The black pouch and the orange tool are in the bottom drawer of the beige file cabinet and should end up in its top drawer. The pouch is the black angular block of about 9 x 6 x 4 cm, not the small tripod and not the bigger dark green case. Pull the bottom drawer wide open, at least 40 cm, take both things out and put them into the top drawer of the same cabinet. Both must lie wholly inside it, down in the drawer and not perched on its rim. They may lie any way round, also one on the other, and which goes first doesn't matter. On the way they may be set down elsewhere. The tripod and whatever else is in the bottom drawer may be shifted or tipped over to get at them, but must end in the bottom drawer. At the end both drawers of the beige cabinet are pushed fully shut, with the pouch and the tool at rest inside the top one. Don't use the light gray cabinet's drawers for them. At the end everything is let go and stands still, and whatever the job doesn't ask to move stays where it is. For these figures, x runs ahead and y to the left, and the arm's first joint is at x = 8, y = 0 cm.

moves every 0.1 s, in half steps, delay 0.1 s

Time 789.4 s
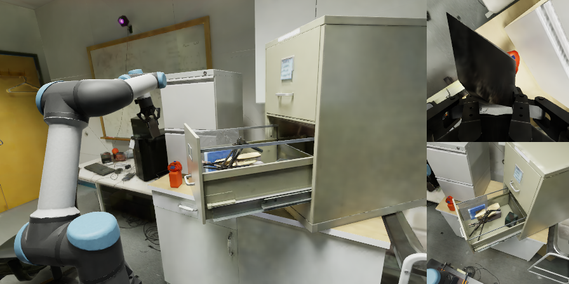C513 R413541544516598509587482546034

R492780585486474514490
R493716560489480511490
R490760556488476513490
R491698538492482510490
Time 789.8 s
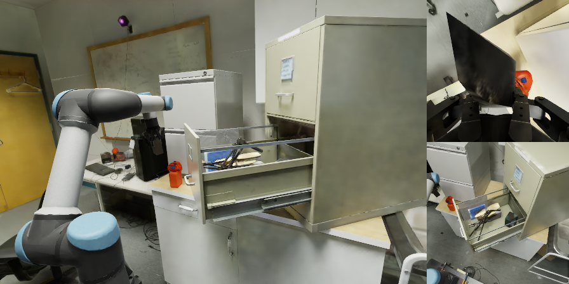C513 R412570554510599505583489555034

R489730532489480511490
R487736523488480513490
R486730514490480513490
R489690506491484512490
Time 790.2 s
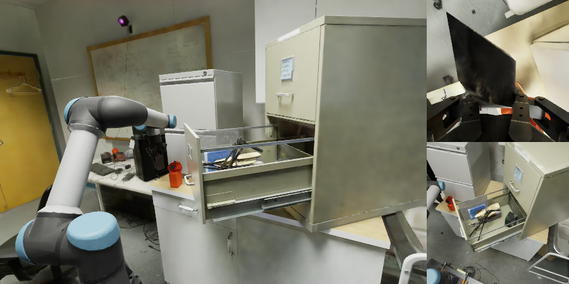C513 R410597559506600502578494562034

R494632500494488509490
R497580497496494505490
R501544498
R503524499
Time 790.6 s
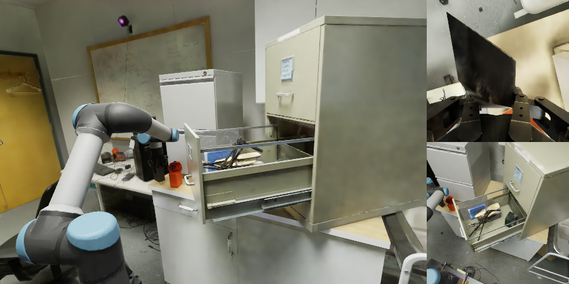C513 R408615559502600499575499566034

R503514499
R503510499
R503506499
R503504499
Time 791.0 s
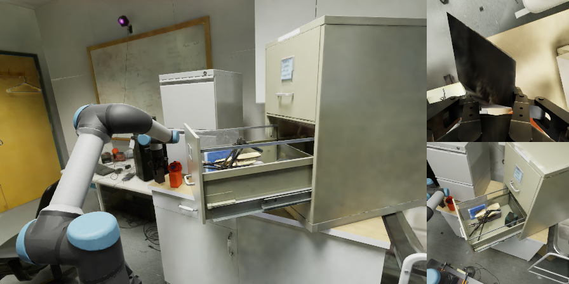C513 R409617559502600499575500567034

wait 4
R500500500
R498502499
R498504499
hold
R500504500
R500506500
R500506500
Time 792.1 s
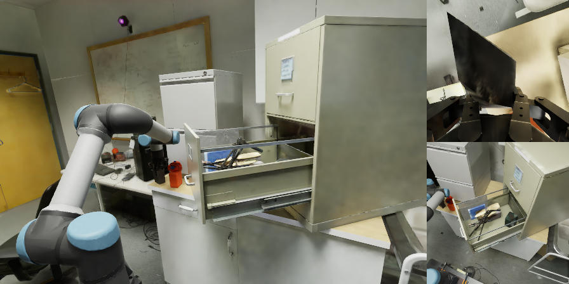C513 R409618559502600499575500567034

R500506500
R500506500
R500506500
R500508500
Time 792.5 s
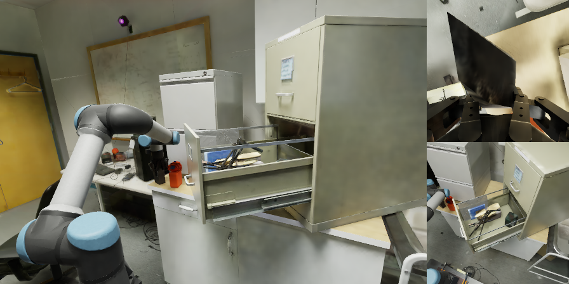C513 R409618559502600499575500567034

R500506500
R500506500
R500506500
R500506500
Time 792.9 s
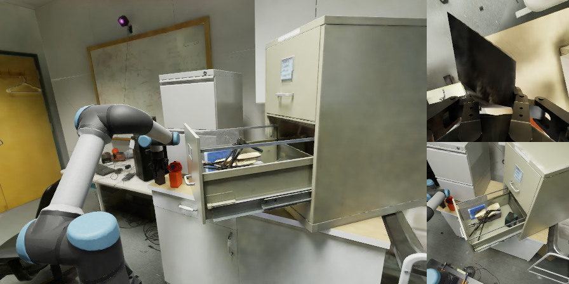C513 R409619559502600499575500567034

R500504500
R498504499
R500500500
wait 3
R500500500500500500530
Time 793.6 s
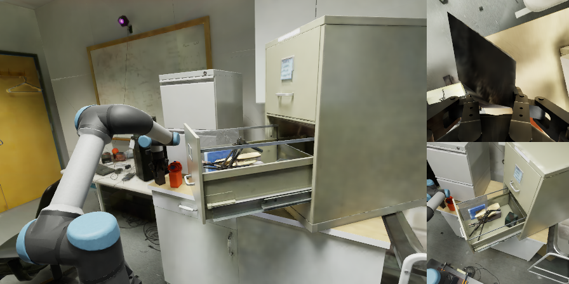C513 R409620559502600499575500567034

R500500500500500500530
R500500500500500500530
R500500500500500500530
R497474497503502499527
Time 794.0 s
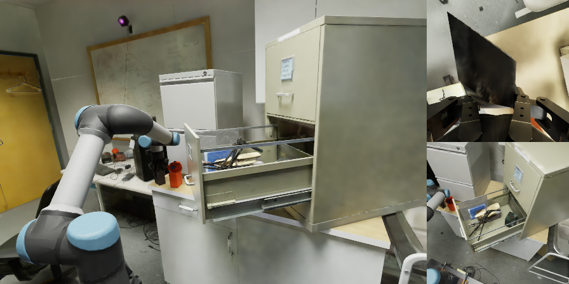C513 R409620559502600499575500567045

R493448495503506497512
R484426481511516494500
R476408469519526490500
R472410452525538486500
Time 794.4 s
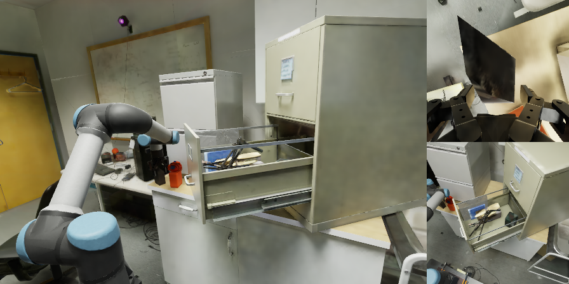C513 R409616558503600500577498564064

R469416442531544482500
R476430443530544484500
R481444445527540485500
R488454450526536489500
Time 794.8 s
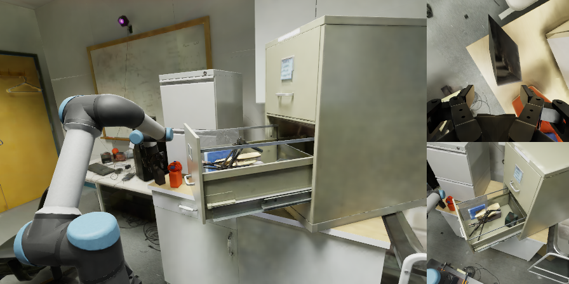C513 R406607552510599509586487550064

R492462456522530489500
R495464459521528491500
R497466458518526492500
R499466459518526492500
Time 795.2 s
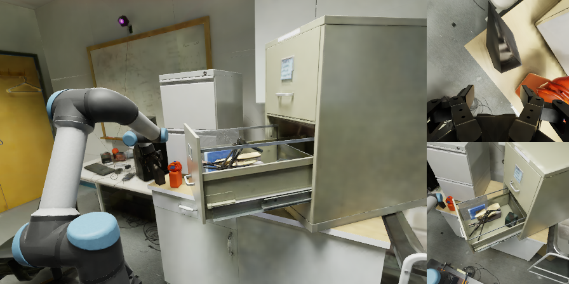C513 R405603547516597516591479536064

R502466458520526493500
R500470468516520493500
R507462455520528493500
R514454443523536492500
